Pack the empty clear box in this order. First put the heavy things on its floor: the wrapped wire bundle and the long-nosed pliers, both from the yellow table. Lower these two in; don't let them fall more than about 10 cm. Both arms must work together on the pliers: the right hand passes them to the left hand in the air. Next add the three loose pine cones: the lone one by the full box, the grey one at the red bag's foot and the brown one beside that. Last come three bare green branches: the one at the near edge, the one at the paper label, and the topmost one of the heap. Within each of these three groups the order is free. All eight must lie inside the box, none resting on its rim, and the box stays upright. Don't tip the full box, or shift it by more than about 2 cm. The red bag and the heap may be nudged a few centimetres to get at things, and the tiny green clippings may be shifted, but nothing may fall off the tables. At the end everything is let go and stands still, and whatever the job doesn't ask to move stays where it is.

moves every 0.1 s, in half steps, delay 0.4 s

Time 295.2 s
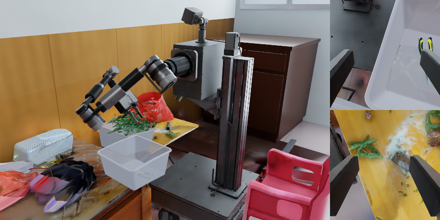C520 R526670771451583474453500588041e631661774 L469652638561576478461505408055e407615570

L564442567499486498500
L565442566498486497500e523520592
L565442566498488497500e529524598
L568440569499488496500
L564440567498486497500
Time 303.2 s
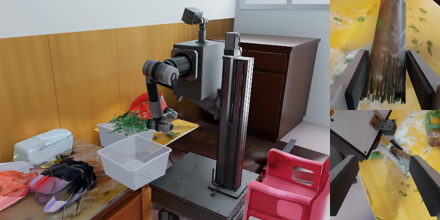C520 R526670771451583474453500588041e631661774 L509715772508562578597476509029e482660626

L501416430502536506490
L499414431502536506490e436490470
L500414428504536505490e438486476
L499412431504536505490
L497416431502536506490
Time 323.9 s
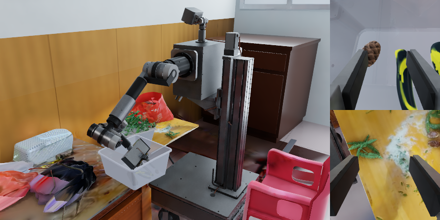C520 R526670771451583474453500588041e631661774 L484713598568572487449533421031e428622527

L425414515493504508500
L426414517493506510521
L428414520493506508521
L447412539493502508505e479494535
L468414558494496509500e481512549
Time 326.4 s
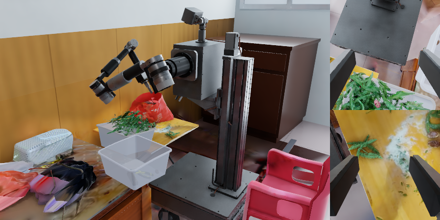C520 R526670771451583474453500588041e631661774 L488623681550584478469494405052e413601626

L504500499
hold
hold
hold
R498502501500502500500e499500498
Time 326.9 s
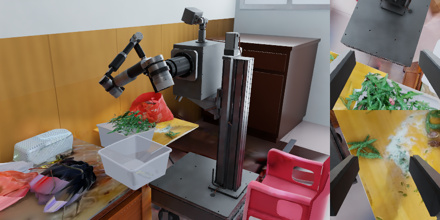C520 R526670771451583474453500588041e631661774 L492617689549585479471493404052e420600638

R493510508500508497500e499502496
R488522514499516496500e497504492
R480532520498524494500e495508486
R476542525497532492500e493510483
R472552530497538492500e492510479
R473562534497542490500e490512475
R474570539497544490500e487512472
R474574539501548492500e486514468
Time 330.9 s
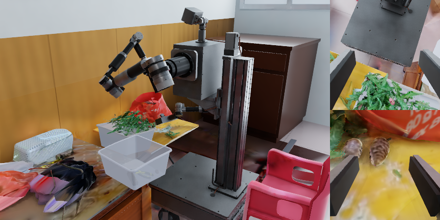C520 R488724789450550571581500558041e614672732 L492617689549585479471493404052e420600638

R489508513
R487512517
R492508513
R492508513
R487512517
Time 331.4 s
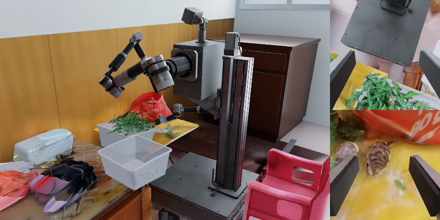C520 R485727793450550571581500558041e610672735 L492617689549585479471493404052e420600638

R489508513
R496502505503500500460
R498500501501500502460
R500502500500500500478
R500500500500500500478
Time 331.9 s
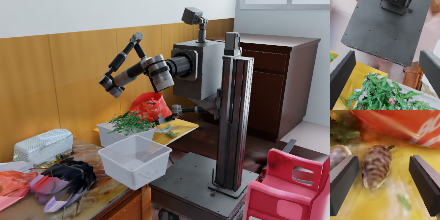C520 R482729797450550571582500558041e608672736 L492617689549585479471493404052e420600638

R500500500500500500478
R509484486
R520466473
R524460465
R526460464
R516478478
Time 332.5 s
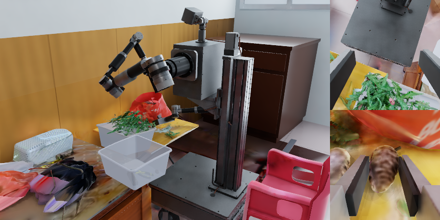C520 R483727795450549571582500558023e609672735 L492617689549585479471493404052e420600638

R505496494
hold
hold
R493500488500492500490e508500507
R476500450502472499490e525500524
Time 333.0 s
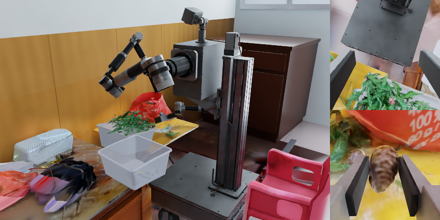C520 R487720789449549571581500558023e615672733 L492617689549585479471493404052e420600638

R465498401502450499490e543498545
R472500357502434496490e560494562
R495504326502426496490e569490571
R523506310500426500490e572484571
R550508320498434501490e565480566
R560506355497448500490e553480553
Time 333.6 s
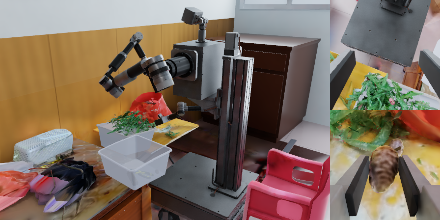C520 R480720769429549550557498582023e622671740 L492617689549585479471493404052e420600638

R545504413499470498490e531486532
R519502469500490500490e511494512
R504502495
hold
hold
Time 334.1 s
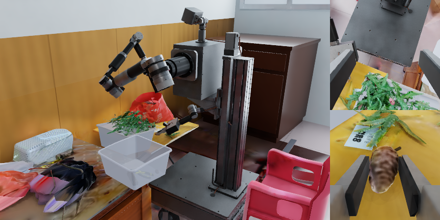C520 R490721727413550506507500600023e636667754 L492617689549585479471493404052e420600638

hold
R500510500
R500518500
R500524500
R500524500
R500524500499500498490
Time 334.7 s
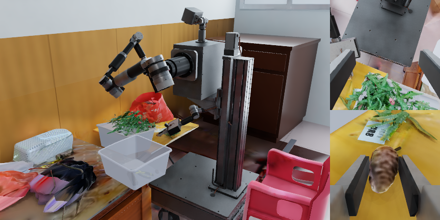C520 R490722727413549506507499600023e637667755 L492617689549585479471493404052e420600638

R500522500
R500512500500500500514
R500504500500500500514
R499500498500500500507
hold
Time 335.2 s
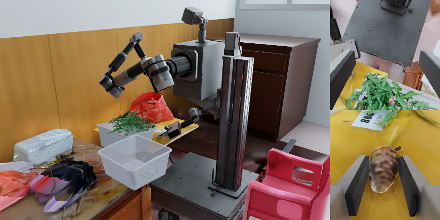C520 R490728727414550506507500600023e637667753 L492617689549585479471493404052e420600638

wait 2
R517480500
R534462500
R553446511500504500500
R563436526502510499500
R564440547502518499500
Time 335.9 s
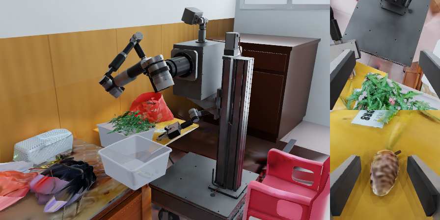C520 R491726727413549506507500600037e639666753 L492617689549585479471493404052e420600638

R561446560500524500500
R553456556499522498500
R546462546499520498500
R523478525500510500500e526488478
R507496502
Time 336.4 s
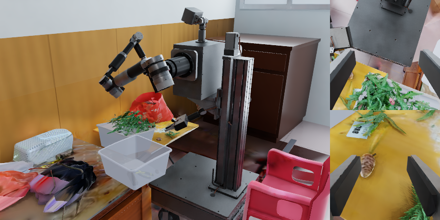C520 R506711736415550517519499598037e652661753 L492617689549585479471493404052e420600638

hold
hold
hold
hold
L502508506e505508504
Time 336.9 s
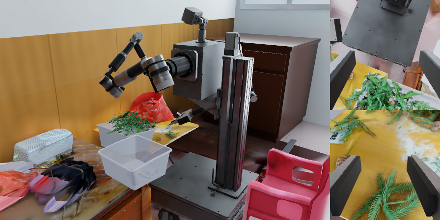C520 R512706742417550524528499596037e660658749 L492617689549585479471493404052e421601638

L511530522502494499500e516530505
L524558540503488498500e531558509
L536580553504484499500e550582511
L548594562506482498500e565596512
L558600562506480495500e578604505
L561598560506478495500e587604501
L563592556508478497500e592596497
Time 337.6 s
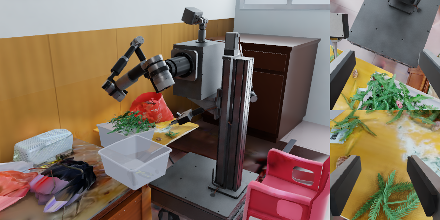C520 R512706742417550524528499596037e660658749 L495628697550585486480496402052e427611639

L563580549506480498500e590582494
L555564539505482496500e581566493
L543544528503486498500e564548493
L525526514500492497500e539528496
L511510505e516510498
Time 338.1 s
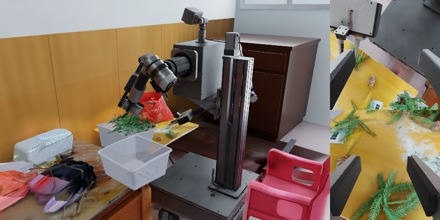C520 R512706742417550524528499596037e660658749 L509652714552585503500503400052e446634640

hold
hold
hold
hold
L498514507500498503500e503500500
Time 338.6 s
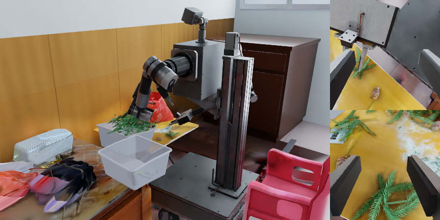C520 R512706742417550524528499596037e660658749 L515659718553584507507504400052e457643639

L489556525495492511500e514506502
L475608540490484520500e525510504
L465652543487480529500e534516502
L453678534487482537500e541518502
L444682518486488542500e546518501
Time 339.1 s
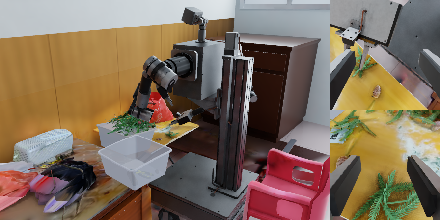C520 R512706742417550524528499596037e660658749 L512667722548587508512503401052e460644639

L440670502487492544500e545516504
L445644493491498541500e540514501
L455608486492502533500e531510502
L475560489495504521500e520506500
L492522496498502507500e507502500
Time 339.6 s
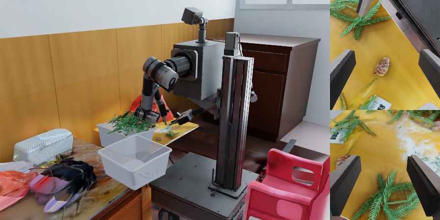C520 R512706742417550524528499596037e660658749 L499708729516599503525499403052e468647640

hold
hold
hold
hold
L490506503
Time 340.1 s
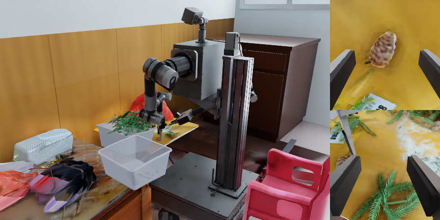C520 R512706742417550524528499596037e660658749 L492723727499600499523499403052e473649640

L482514506503500500500
L486510505e524512492
L493516500e537514493
L503524500
L500528500
L500528500
L502516499e517504500
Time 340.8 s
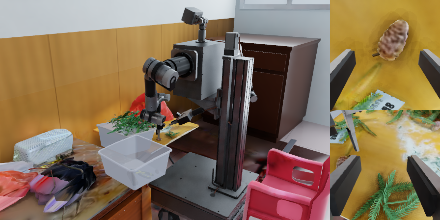C520 R512706742417550524528499596037e660658749 L489726728499600501523501403052e475650639

L502504499500500500460e514504499
L503500500499500498460
L500500500500500500473
L500500500500500500474
L500500500500500500474
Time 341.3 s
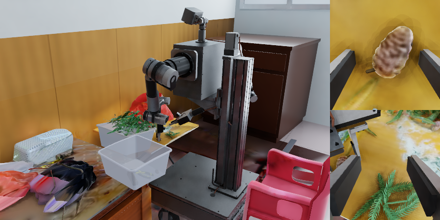C520 R512706742417550524528499596037e660658749 L490731728499600501523501403027e479651639

L500498500500500500474
L500476500
L500454500
L500442503
L498440501
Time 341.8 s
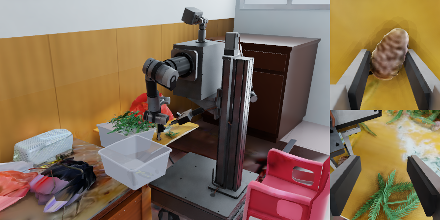C520 R512706742417550524528499596037e660658749 L490731728500600501523501403027e479651639

L500464503
L501490502
hold
hold
L520480500500502497490
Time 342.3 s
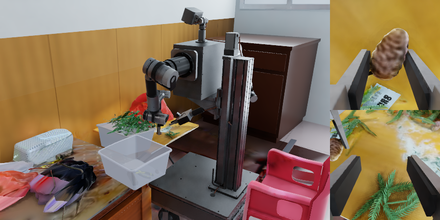C520 R512706742417550524528499596037e660658749 L490718728499600501522501403027e478650639

L540458501500506493490
L558436498500512490490
L565422495502514489490
L551412478502516486490
L531408460502520486490
L503418443502518486490
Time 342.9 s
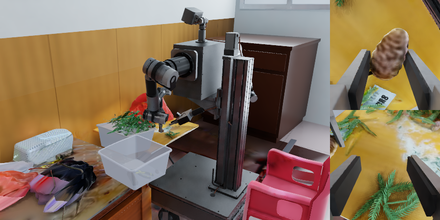C520 R512706742417550524528499596037e660658749 L497711727505600500519499402027e477650640

L479426431501518484490
L462436424499516486490
L455442424501514487490
L452444424501514487490
L451442422502516486490
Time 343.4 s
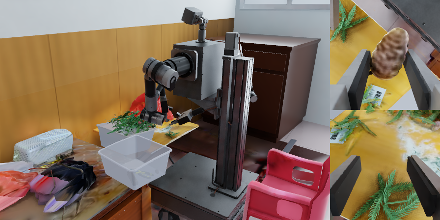C520 R512706742417550524528499596037e660658749 L504688715518598499501499400026e472650637

L451442422502516486490
L452444424501514487490
L452442424501514487490e448494466
L452442424501514487490e442490465
L446442423502514489490
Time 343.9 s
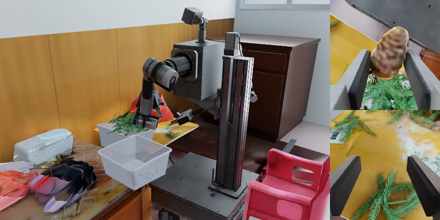C520 R512706742417550524528499596037e660658749 L492672694530595495486500401026e462654627

L449442423503516488490
L451442422501516487490
L452442424501514487490e414466454
L450442425502514486490e305398385
L439442416500514490490e246296324
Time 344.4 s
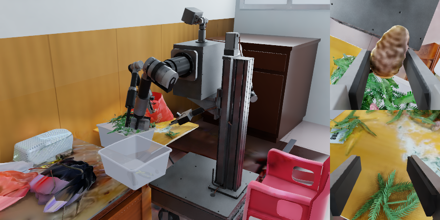C520 R512706742417550524528499596037e660658749 L478655670542590490469503405026e442646613

L432444411496512495490e323298345
L434444412496512495490e420376393
L446444418500514490490
L450442420501514487490
L451442422501514487490
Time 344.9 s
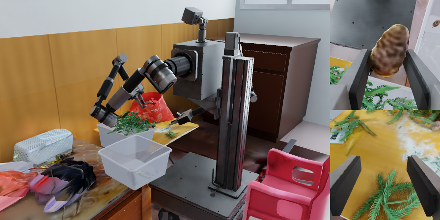C520 R512706742417550524528499596037e660658749 L467641652551585485458509410026e413625591

L449442423502514489490
L456448433500512490490e491452440
L463456443501510492490e492456449
L479478468
L494494492
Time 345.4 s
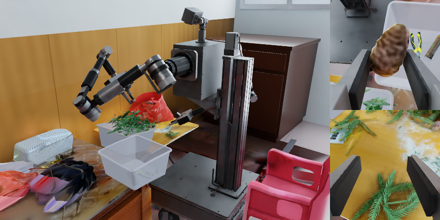C520 R512706742417550524528499596037e660658749 L455625630557578476446515417026e403607571

hold
hold
L502512503499498498490e503506498
L508546514500494493490e508522487
L516590523502490489490e519542471
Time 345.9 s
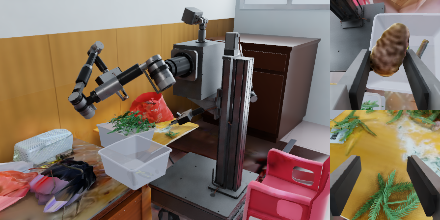C520 R512706742417550524528499596037e660658749 L450620623559576474443517420026e403603561

L524632520502486486490e530558456
L533670511505486486490e542566442
L542698494505488489490e551566434
L554712468504490492490e556562427
L564714441505496496490e559554425
L573702420504504499490e560542429
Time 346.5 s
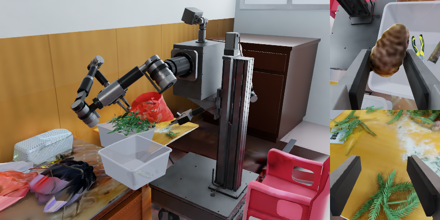C520 R512706742417550524528499596037e660658749 L454647629568572484452526416026e409612554

L579676408504508502490e555532436
L575640409504510502490e548520443
L561598421504510499490e535512457
L540556449502506499490e521506475
L518520477e509502491
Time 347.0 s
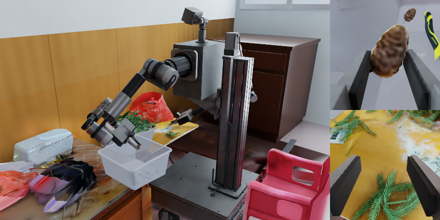C520 R512706742417550524528499596037e660658749 L471704613568572490453533418026e422625537

L504502495
hold
hold
hold
L500500500500500500514
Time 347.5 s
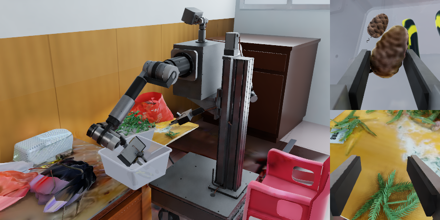C520 R512706742417550524528499596037e660658749 L479714604568572488450534420026e428627531

L500500500500500500512
L500500500500500500506
hold
hold
hold
L481476504498502501500
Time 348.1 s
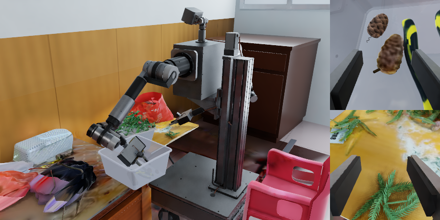C520 R512706742417550524528499596037e660658749 L479714604568572488450534420039e428627531

L461454508495504504500
L441434514495504506500
L430420516493504508500e477482516
L426414517493504508500e475482520
L429416522493504508500
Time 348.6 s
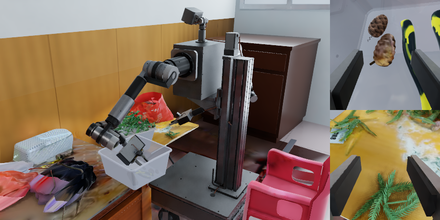C520 R512706742417550524528499596037e660658749 L475710605567573485448532420039e426625532

L428416520493504508513
L429414522493504508513
L454412539494502509500
L481410556494498509500
L518420569496496508500
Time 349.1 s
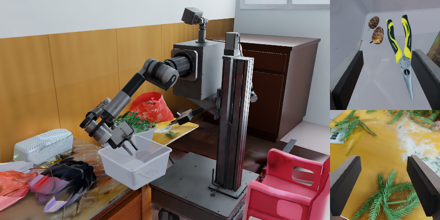C520 R512706742417550524528499596037e660658749 L457688608562575477443522421048e418619539

L542432578498494507500
L554440577496494505500
L556440578496492505500
L556440578499492506500
L556440578499494506500
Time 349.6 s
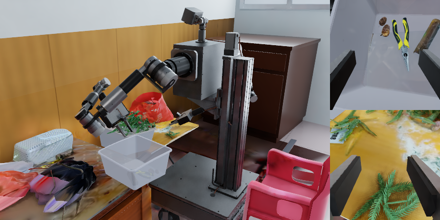C520 R512706742417550524528499596037e660658749 L455666622557578474445513417052e411617554

L558440576498494507500e502516612
L556440578498492507500e509514617
L559440578498492504500
L558440576496494505500
L558440576498494507500
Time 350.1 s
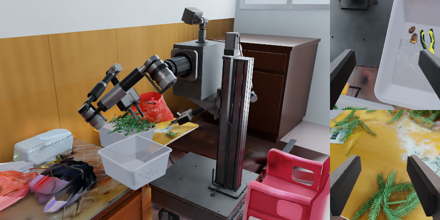C520 R512706742417550524528499596037e660658749 L470651642555580475452506413052e408618579

L556440578498492507500e529486618
L556440578496492505500e539488618
L561440577498492504500
L560440575498492507500
L558438576498492507500e554468609
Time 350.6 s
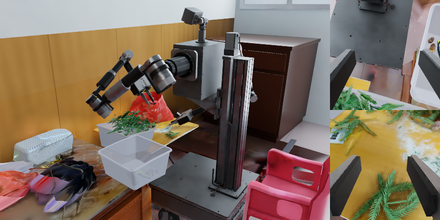C520 R512706742417550524528499596037e660658749 L485635662552582477459500409052e411614609

L558438576496494505500e565472606
L561438577498492504500
L551446567498492507500
L544454557496494505500e552462568
L525474531e535488539
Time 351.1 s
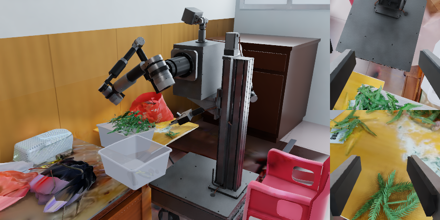C520 R512706742417550524528499596037e660658749 L500619683550583478467495406052e422607637

L510492507
hold
hold
R485510523500506500500e485508496
R449534576503520500500e446530490
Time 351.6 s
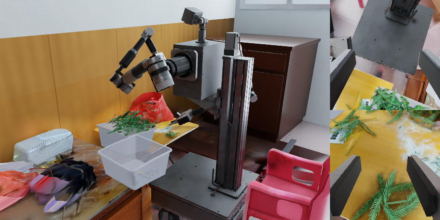C520 R512706742417550524528499596037e658659748 L509610694549585479472492404052e432599651

R409556633504534502500e396550486
R388560658501542502500e363556486
R387548654500542503500e352548487
R402532621498536504500e369532489
R437516570497522502500e411516493
R473502524498508501500e463506497
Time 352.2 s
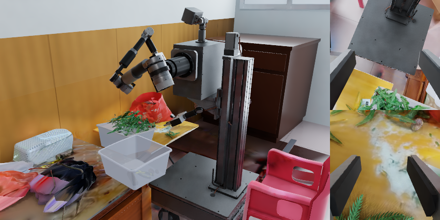C520 R497718766425550543548498588037e644665746 L509610694549585479472492404052e432599651

R494500505
hold
hold
hold
hold
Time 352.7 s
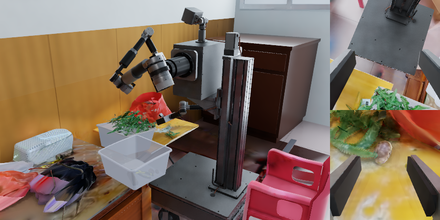C520 R483722784433549555563500578037e622671745 L509610694549585479472492404052e432599651

R493506508
R487510517
R487506517
R486508515
R482512516
R488508511
R488508511
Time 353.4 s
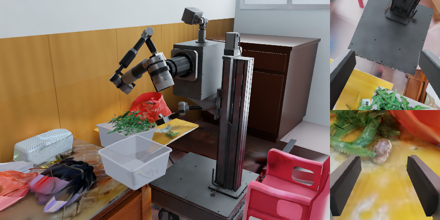C520 R482724786433550555563500578037e620671746 L509610694549585479472492404052e432599651

R483512515
R485508511
R485508511
R483512515
R488508511
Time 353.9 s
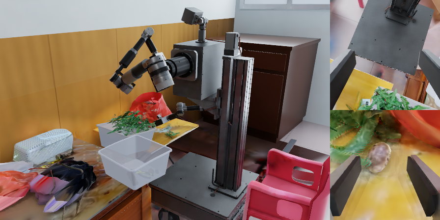C520 R478727789433550555563500578037e616671747 L509610694549585479472492404052e432599651

R495502504502500499463
R500500500502500499463
R500498500500500500480
R500500500500500500480
R500500500500500500480
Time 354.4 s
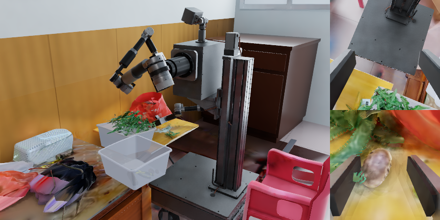C520 R475729792433550555563499578021e613671748 L509610694549585479472492404052e432599651

R512482489
R526466478
R533462474
R534460472
R521476485
R506494495
